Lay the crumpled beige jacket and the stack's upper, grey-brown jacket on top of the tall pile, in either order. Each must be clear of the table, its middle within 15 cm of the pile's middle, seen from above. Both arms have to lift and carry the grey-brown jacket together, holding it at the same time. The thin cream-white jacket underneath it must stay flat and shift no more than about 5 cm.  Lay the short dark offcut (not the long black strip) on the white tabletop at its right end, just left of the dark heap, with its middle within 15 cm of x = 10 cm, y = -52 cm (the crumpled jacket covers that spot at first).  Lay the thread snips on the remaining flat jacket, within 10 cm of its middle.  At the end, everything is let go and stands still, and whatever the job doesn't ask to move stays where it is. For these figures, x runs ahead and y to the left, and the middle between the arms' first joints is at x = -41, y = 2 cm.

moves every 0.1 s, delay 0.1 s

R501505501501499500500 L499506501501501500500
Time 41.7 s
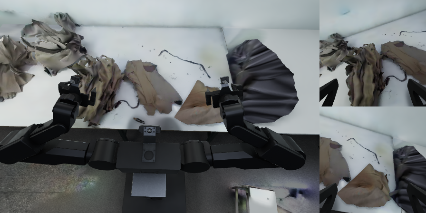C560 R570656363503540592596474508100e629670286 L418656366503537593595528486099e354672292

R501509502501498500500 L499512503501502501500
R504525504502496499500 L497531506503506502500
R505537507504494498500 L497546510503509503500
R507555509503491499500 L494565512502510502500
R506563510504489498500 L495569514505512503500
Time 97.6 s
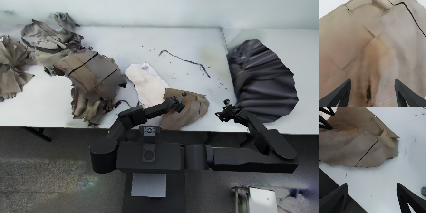C560 R603753385458569558581499559070e632678294 L542776409544582536564500423062e447744372

L507517501499496501500
L508518500499497501500
L506516502500497501500
L503514503
L502512502500498501500
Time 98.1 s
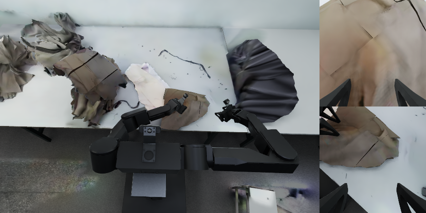C560 R603753385458569558581499559070e632678294 L546783410542582538567500426062e451746370

L502512502
L503510502500498500500
L503511502
L503511501500498500500e505498501
L501508500e503497502
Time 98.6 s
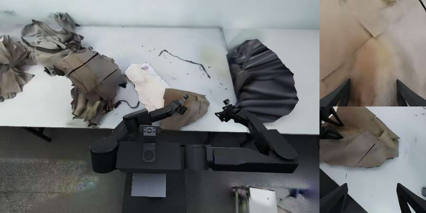C560 R603753385458569558581499559070e632678294 L547788410541582539570499429062e454748369

L499505500
L498505501
L498505501
L498505500
L497505500
L497505500
L497506500
L498506500
L497505500
L497505500499500502460
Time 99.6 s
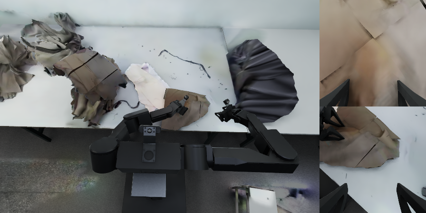C560 R603753385458569558581499559070e632678294 L548789411542581540570499429062e455747369

L497505500500500502460
L497506500499500502460
L496506500499500502469
L496505501499500501484
L496504501499499501491
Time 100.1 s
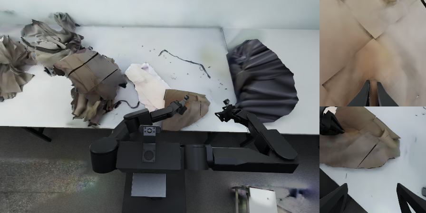C560 R603753385458569558581499559070e632678294 L548789410542582540570500428009e455747369

L497503501499499501491
L497503500500500501491
L497503501
L497503501
L497503501
L497503501
L497504501
L497504501
L500500500
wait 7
L499493502501500499491
L498487502502500498491
L496466505505499496491
L493447508508498494491
L494426513511498491491
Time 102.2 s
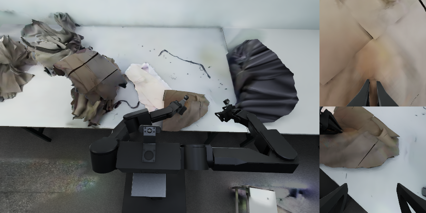C560 R603753385458569558581499559070e632678294 L547786410540582541571500430009e454746370

L496412515513497488491
L496404516514497487491
L496402512514499487491
L491404511515499487491
L484408511515498487491
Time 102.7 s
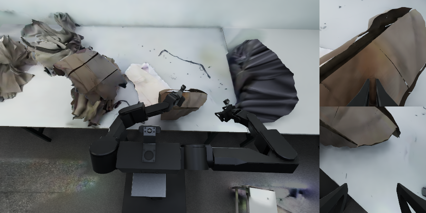C560 R603753385458569558581499559070e632678294 L542756415546571554576501435009e447738375

L475410511513497489491
L472410511512496491491
L466411511511494492491
L461413511510494493491
L455419510510494494491
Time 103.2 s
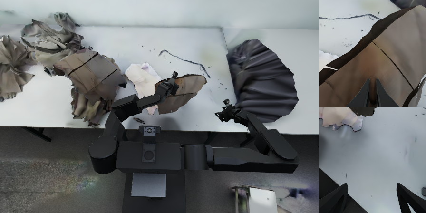C560 R603753385458569558581499559070e632678294 L527726421545561565582500443009e437726381

L451423510510493494491e461454507
L450425509510494495491e458450504
L449424507511494497491
L451426505510494496491
L453429504509495495491
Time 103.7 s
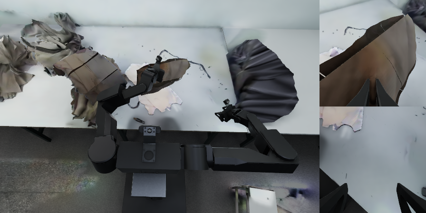C560 R603753385458569558581499559070e632678294 L503701429536557574589501455009e420707383

L450428506509494495491e460451489
L448426506510493495491e459447485
L443425508512491498491
L446434506509493497491
L443443508508492497491
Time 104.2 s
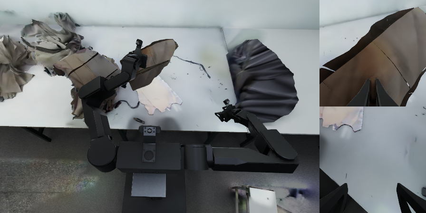C560 R603753385458569558581499559070e632678294 L478676434529551581594501466009e402689378

L436443509508491496491e463468473
L432445508508492496491e461469469
L428446507509491499491
R493500500 L431458507506494498491
R486501500 L432463507505495498491
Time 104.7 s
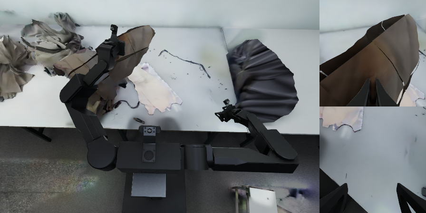C560 R603753385458570559581499559070e632679294 L449660441520548585597501477009e386680366

R463501499498497500500 L426464506506494497491e471489469
R446502500497497500500 L424464505506494496491e472489468
R424498503500495502500 L422470504506493499491
R413497502500493503500 L427476506505494498491
R410496501500493503500 L428478506505495498491
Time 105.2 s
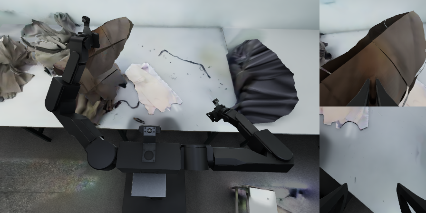C560 R586757385463576554581498558070e632688297 L415655447514548587599502484009e373678354

R412495503500494503500 L425474505506494497491
R412494502500493503500e482585537 L424477503506493496491
R414494502500494502500e471584546 L426482502506494497491
R413495501500495504500 L442498501502495497491
R416493501500494503500 L456509499500496497491
